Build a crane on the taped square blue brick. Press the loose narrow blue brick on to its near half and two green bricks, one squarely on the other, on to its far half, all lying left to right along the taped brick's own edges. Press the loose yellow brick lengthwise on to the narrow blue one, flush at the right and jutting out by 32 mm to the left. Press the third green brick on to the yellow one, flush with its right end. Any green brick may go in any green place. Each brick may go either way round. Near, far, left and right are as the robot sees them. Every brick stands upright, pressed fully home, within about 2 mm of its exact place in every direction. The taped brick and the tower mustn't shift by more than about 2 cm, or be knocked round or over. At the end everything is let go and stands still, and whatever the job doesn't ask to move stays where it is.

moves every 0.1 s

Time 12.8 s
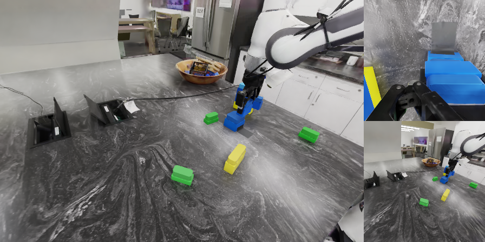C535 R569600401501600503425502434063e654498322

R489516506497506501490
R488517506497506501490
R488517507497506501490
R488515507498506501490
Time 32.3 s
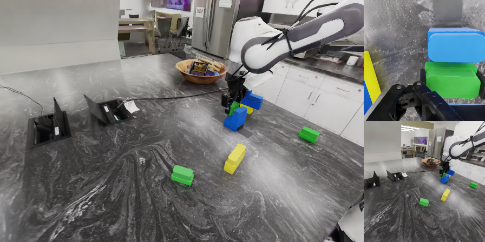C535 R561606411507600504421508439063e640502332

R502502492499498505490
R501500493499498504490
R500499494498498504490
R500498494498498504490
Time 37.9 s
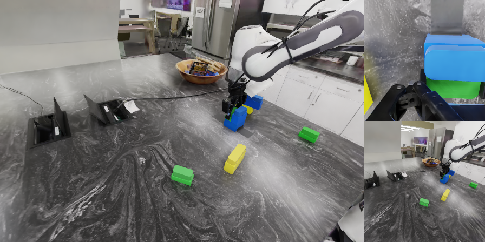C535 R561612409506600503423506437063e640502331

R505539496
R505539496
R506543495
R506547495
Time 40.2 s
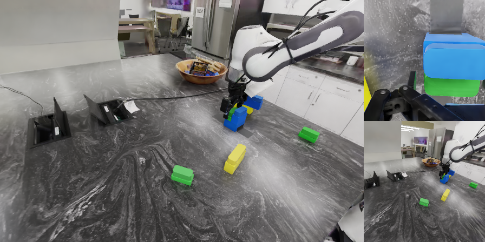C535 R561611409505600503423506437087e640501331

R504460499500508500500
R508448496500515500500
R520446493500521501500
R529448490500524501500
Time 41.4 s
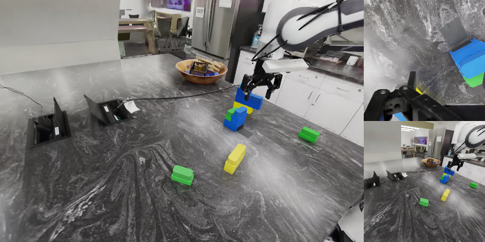C535 R582590404504600499401504488087e659497318

R543507487502515500500
R545509486503516501500
R546511486503519501500
R539511488503515501500
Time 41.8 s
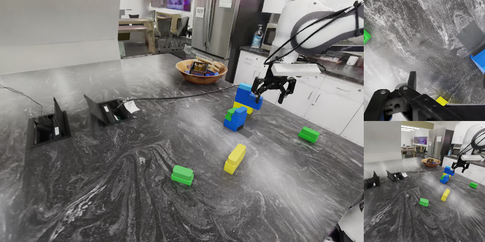C535 R593592401504600498400504506087e665497313

R542513487503516501500
R545514486504518501500
R538512488504515501500
R541513487504517501500
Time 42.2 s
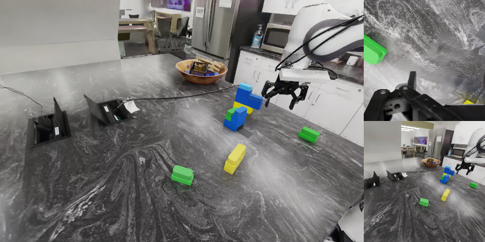C535 R603596398503600497403504524087e670498307

R544514485504519501500
R538512487504515501500
R541514486504516502500
R543514486503518502500
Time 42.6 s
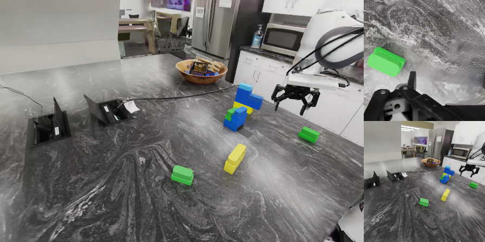C535 R613600395502600497409503541087e675500300

R537512487503515501500
R539513487504516501500
R539514486504517501500
R535513487504515501500
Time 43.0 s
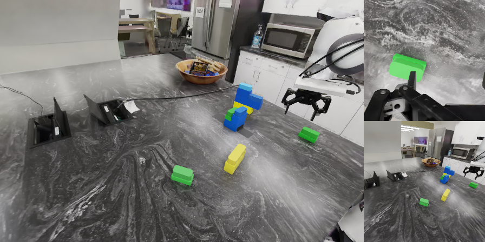C535 R623603393502600497418503557087e677502294

R533512487504514501500
R529511488504512501500
R526510489504511501500
R523509490504509501500
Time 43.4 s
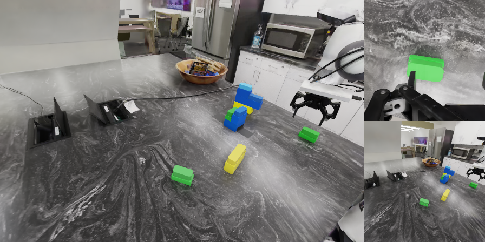C535 R631606391501600497426503567087e679504288

R518507492504507501500
R515506493503505501500
R514506493503504501500
R514506494503504501500
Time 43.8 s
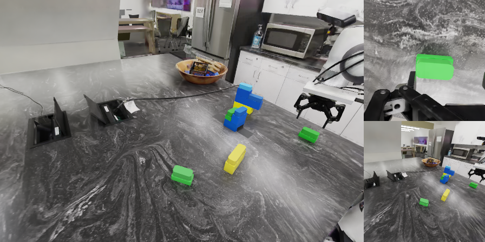C535 R634607390500600497430503572087e679505286

R514506494504505500500
R514506493504505500500
R512505493504504500500
R509504494504502500500
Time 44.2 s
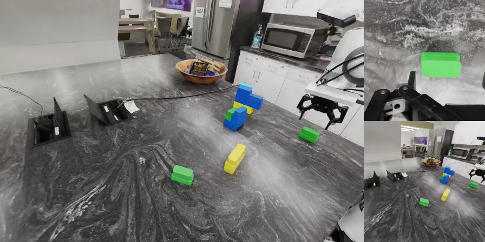C535 R637608389500600497434502575087e679505284

R506503495503501500500
R505502496503500500500
R504502496503500500500
R504502496503499500500
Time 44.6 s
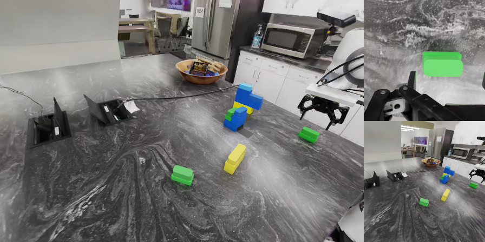C535 R638608389501600498435502576087e679506283

R503502496503499501500
R502501496
R501500497
hold
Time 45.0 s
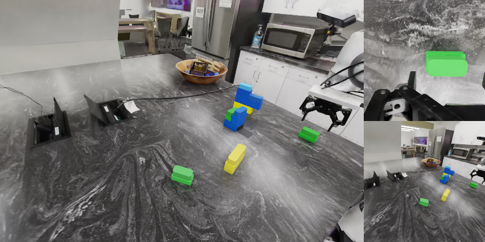C535 R639609387500600500434500575087e681508280

hold
R498500501
R498501502
R498501501
R498501501
R499501501
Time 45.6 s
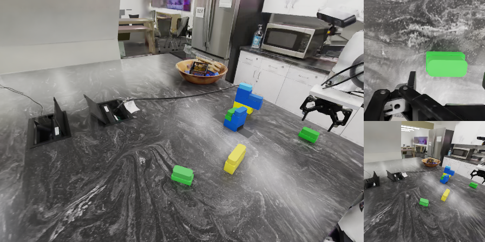C535 R639608387499600501434499575087e682508279

hold
hold
hold
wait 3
R499499502
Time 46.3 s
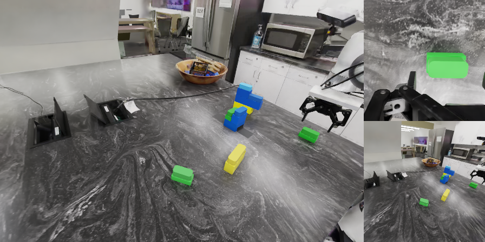C535 R639609387500600500434500575087e681508280

R499498502
R500498502
R500498501
hold
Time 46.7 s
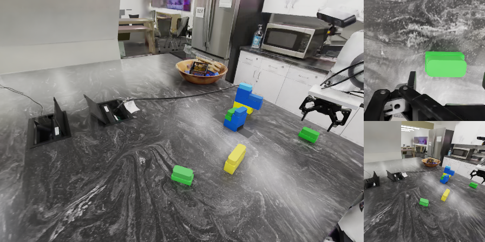C535 R639609388500600500434500575087e681507281

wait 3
R500510499
R500519499500501500500
R499519500
R500523499
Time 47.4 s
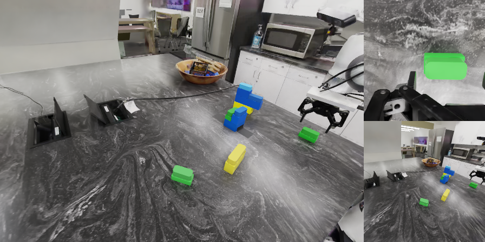C535 R638612388500600500434500575087e680506282

R501523498
R501522498
R502520498
R502515498
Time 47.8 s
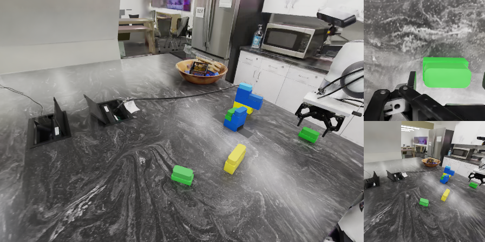C535 R638617388500600499434500575087e679505286

R502513498
R502512498
R502513497
R503514497
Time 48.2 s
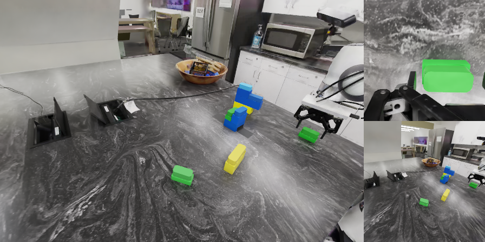C535 R638619388500600499434500575087e678504287

R503513497
R503510497
R503507498
R503505498
